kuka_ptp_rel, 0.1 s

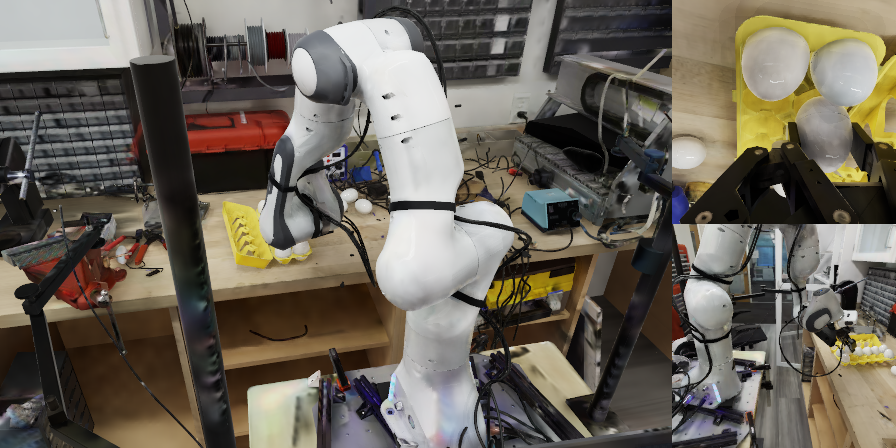R joints 30 25 -7 -142 4 202 4, 561 213 69, 55 16 -82, -28 96 -1, 44. Camera -585 289 772, 84 -17 -51, -20 -98 0

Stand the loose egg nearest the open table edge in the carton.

PTP_REL {A1 -0.11, A2 0.31, A3 0.09, A4 0.06, A5 -0.07, A6 0.24, A7 0.05}
GRIP(3.8)
